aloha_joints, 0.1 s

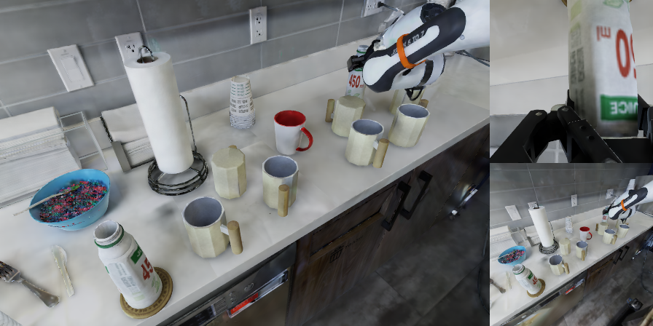R joints -16 36 -4 -99 4 186 -1, 794 -295 139, 72 -30 -63, 38 93 -1, 55. Camera 187 505 521, 67 -36 -65, -51 -86 -5
[-0.277, 0.627, -0.078, -1.727, 0.068, 3.245, -0.012, 0.62]

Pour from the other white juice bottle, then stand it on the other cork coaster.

[-0.260, 0.643, -0.093, -1.738, 0.083, 3.298, 0.007, 0.17]
